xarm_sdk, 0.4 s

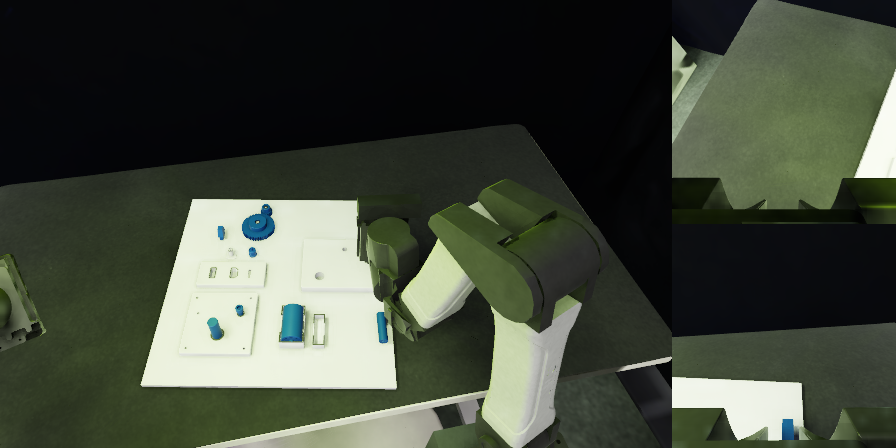R 408 -176 51, 97 -13 -19, -13 -99 0, 28. L 236 331 157, 62 20 -76, 31 -95 0, 29. Camera -115 1 703, 64 -13 -76, -19 -98 0
right.set_servo_cartesian([407.7, -175.6, 50.9, 179.7, -79.2, -7.5])
right.set_gripper_position(327)
left.set_servo_cartesian([236.4, 330.6, 157.1, -179.9, -40.4, 18.2])
left.set_gripper_position(336)

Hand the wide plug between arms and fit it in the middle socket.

right.set_servo_cartesian([413.7, -180.2, 32.8, 178.9, -78.7, -7.5])
right.set_gripper_position(310)
left.set_servo_cartesian([236.5, 330.6, 157.3, -179.9, -40.4, 18.0])
left.set_gripper_position(347)
